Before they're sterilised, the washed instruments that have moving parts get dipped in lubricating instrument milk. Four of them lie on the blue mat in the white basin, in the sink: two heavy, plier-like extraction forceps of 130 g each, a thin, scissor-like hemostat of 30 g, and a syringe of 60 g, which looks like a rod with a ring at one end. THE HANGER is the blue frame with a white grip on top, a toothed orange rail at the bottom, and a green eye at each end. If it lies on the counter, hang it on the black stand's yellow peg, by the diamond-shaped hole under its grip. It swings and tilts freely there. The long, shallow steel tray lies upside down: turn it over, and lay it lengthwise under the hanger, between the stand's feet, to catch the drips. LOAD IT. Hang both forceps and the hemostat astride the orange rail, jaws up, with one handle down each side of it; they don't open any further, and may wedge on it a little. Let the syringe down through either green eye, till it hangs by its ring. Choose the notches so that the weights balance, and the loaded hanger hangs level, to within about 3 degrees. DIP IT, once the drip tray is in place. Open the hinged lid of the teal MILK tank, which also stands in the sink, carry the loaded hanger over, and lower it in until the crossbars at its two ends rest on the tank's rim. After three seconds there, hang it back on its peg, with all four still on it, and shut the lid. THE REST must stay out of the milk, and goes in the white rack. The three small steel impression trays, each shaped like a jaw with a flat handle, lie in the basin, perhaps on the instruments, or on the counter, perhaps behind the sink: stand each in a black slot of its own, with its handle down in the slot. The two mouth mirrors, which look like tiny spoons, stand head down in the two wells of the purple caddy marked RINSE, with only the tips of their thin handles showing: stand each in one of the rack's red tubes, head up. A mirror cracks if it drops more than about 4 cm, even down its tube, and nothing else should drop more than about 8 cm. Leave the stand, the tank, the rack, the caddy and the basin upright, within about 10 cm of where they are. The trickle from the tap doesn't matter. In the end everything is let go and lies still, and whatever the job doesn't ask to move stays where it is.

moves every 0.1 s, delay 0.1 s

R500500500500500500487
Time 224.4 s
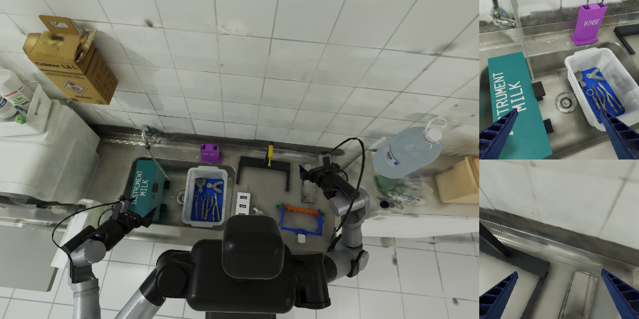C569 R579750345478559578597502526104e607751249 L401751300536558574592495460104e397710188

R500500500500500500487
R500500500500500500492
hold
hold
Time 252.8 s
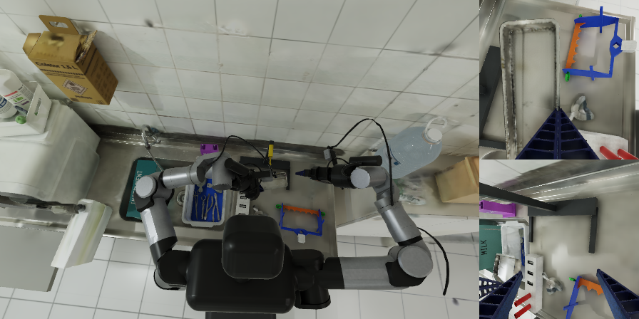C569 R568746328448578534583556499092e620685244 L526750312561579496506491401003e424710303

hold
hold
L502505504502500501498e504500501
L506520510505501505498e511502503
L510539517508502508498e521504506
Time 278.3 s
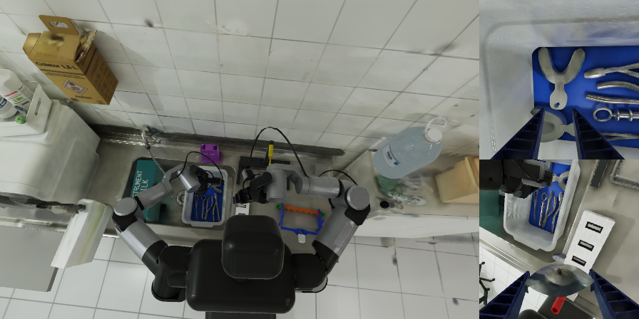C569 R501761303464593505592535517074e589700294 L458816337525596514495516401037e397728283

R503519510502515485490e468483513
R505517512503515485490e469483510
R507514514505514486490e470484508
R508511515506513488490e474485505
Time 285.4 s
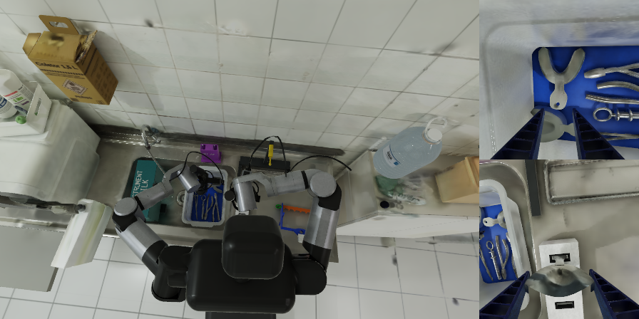C569 R505778312502597525598503482074e567692301 L458816337525596514495516401037e397728283

R500506499
R500507498
R499506498
R499504498
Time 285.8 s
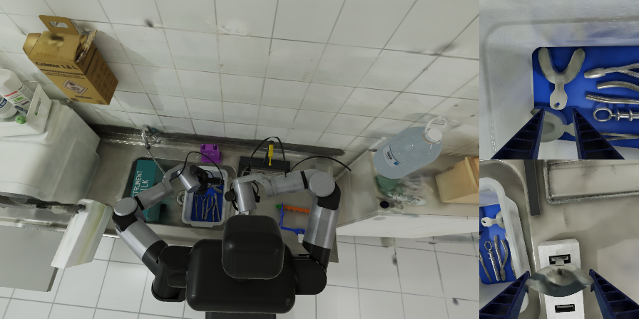C569 R505780312502597525598503483074e566693302 L458816337525596514495516401037e397728283

R500502498
R500502498
R500502498
R500501498
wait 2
R500501499499500500514
R500501499499500500512
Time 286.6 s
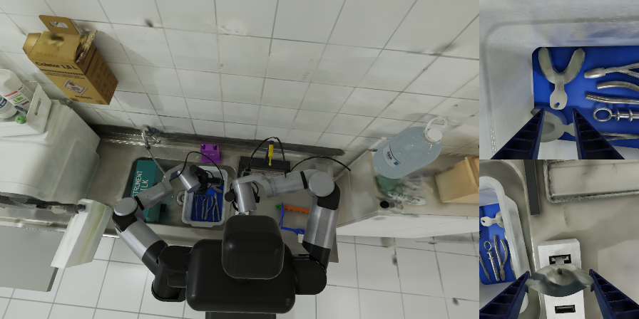C569 R505780312502597525598503483075e566694302 L458816337525596514495516401037e397728283

R500500500500500500510
R500499503
R500499502
hold
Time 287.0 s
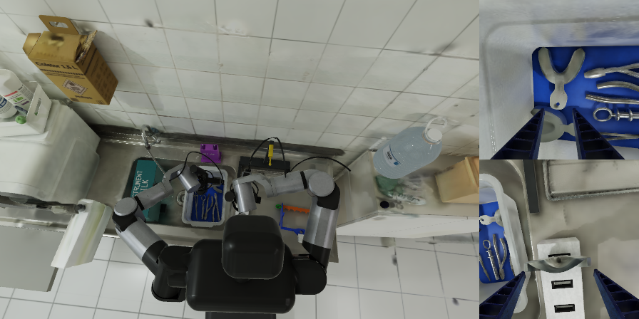C569 R505780312502597524598503483085e566693301 L458816337525596514495516401037e397728283

R500485498
R500470495
R498462495501499501507
R499463495501499501507
R499478498
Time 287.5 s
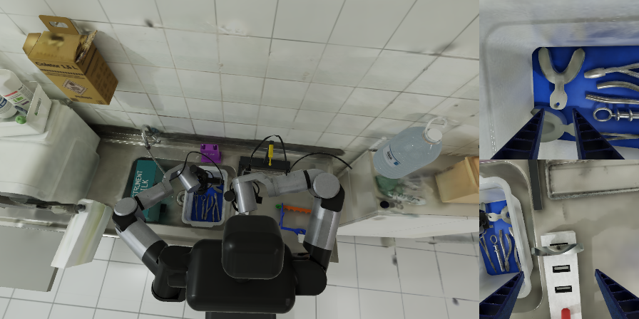C569 R505768309501597524598503483091e567688300 L458816337525596514495516401037e397728283

R499492501
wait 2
L500501500
L500503500
L501504501501501500500
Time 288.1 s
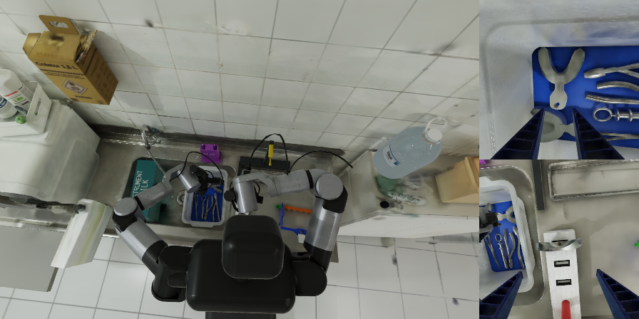C569 R505766309501597524598503483092e568686299 L458816337525596514495516401037e397728283

L500504501
L500503501501501500500
L500503501
L500504500502501500500
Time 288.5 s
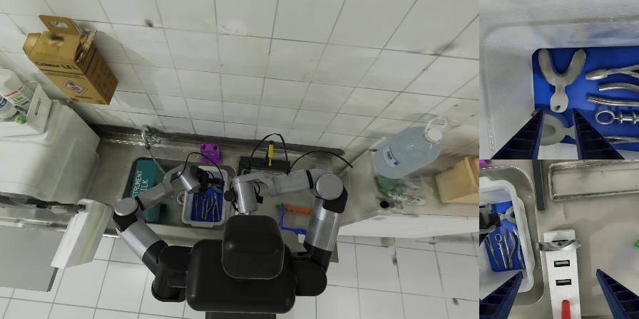C569 R505766309501597525599503483092e568686299 L458817337526595515494517402037e397729283

L500504501
L500504499
L500503501501500499500
L499503500
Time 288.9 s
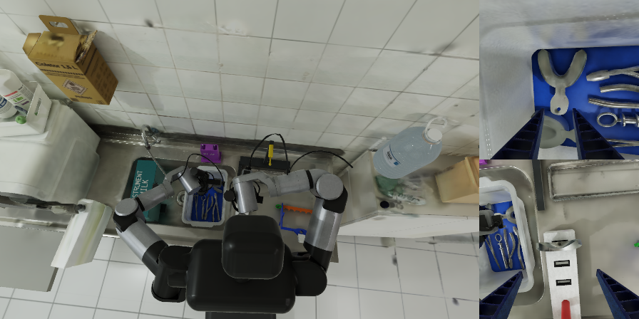C569 R505766309501597525599503483092e568686299 L459819337527595517494520402037e397729283

L499503500
L500503501
L500503501
L499504501
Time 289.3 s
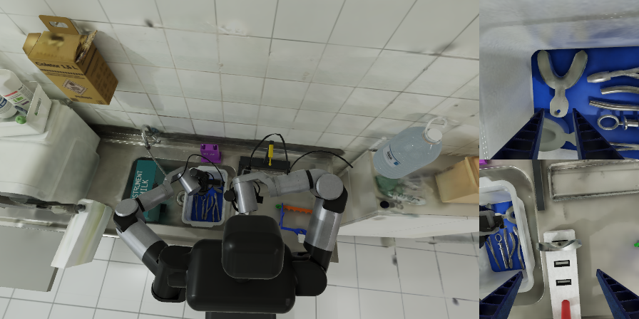C569 R505766309501597525599503483092e568686299 L459819337527595518494520402037e397730282

L500504501501501500500
L500504501
L500504500
L500504501
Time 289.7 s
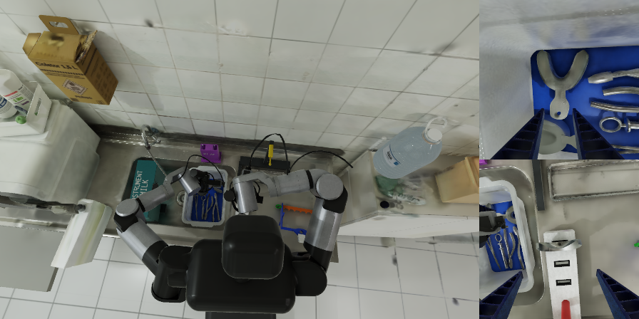C569 R505766309501597525599503483092e568686299 L459821338527595518493521402037e398731282

L500504501
L500504501
L499502500
L499502500
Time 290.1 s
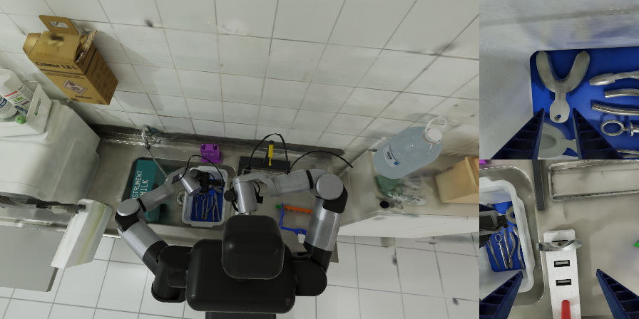C569 R505766309501597525599503483092e568686299 L459822338527595518493521402037e398732283

L500503501
L500504501
L500504501
L499504501
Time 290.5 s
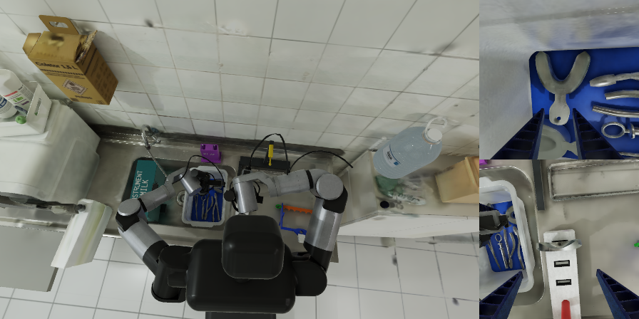C569 R505766309501597525599503483092e568686299 L460823338527595518493521402037e398732283

L499503500
hold
hold
hold
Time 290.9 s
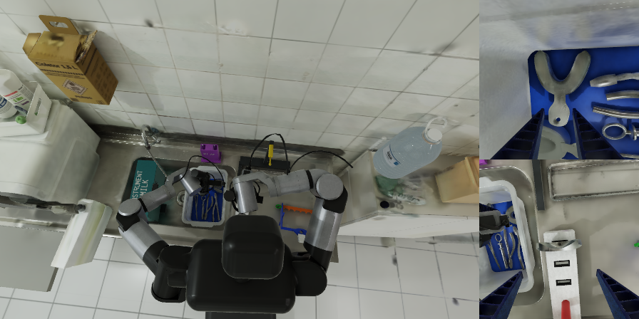C569 R505766309501597525599503483092e568686299 L459823338527595518493521402037e399732283

L500500501500500500463
L500500501500500500463
L500500500500500500477
L500500500500500500479
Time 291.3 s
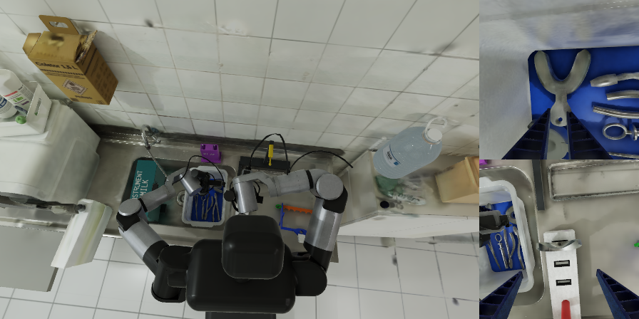C569 R505766309501597525599503483092e568686299 L459824338527595518493521402021e398732283

L500500500500500500479
L500500500500500500479
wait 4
L498487499
L497475497
L498463499
L500459499
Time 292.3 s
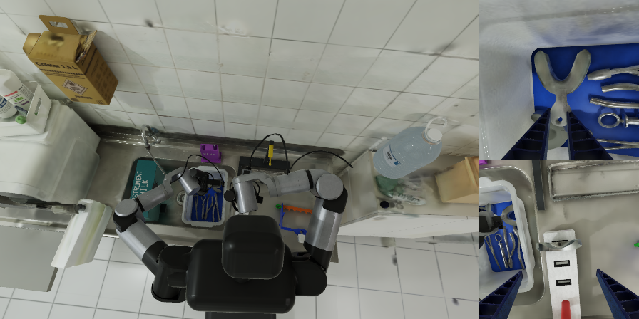C569 R505766309501597525599503483092e568686299 L458817337526595518493520402021e396728282

L500453501
L501451500
L501450501
L501450500
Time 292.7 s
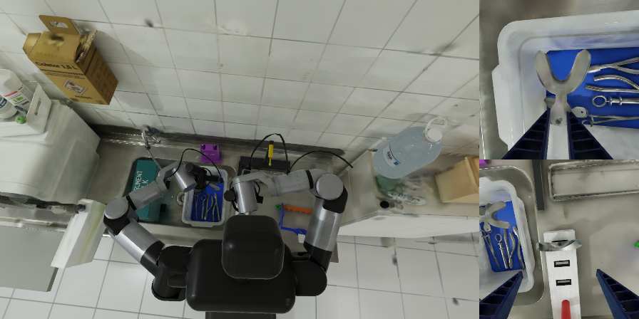C569 R505766309501597525599503483092e568686299 L457797336527595517493520402021e393719282

L501469501
L501489502
hold
hold
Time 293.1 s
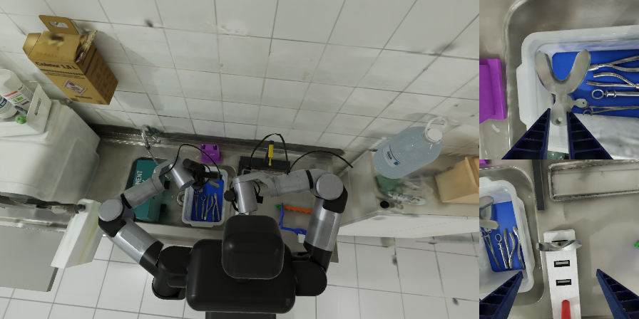C569 R505766309501597525599503483092e568686299 L458789337527595518493521402021e392715281

hold
L503499497498499499490e500501500
L510496493495498495490e500505499
L518490489492496488490e498510496
L524483485489494483490e495513492
L527474483487493479490e495516490
